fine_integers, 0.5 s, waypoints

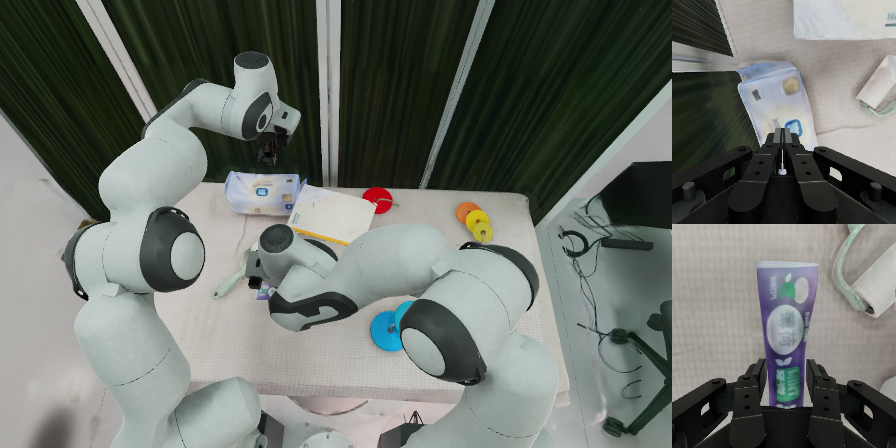R 354 141 81, 1 0 -100, 100 -5 1, 35. L 680 223 232, 0 0 -100, -97 24 0, 1. Camera -22 4 1163, 48 3 -88, 8 -100 1
35434,14147,8077,22671,21667,76,3539,67976,22342,23223,19353,-24715,-1,109

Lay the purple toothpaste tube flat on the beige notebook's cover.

44968,8624,22163,26357,17091,60,0,67975,22343,23232,19365,-24704,7,0
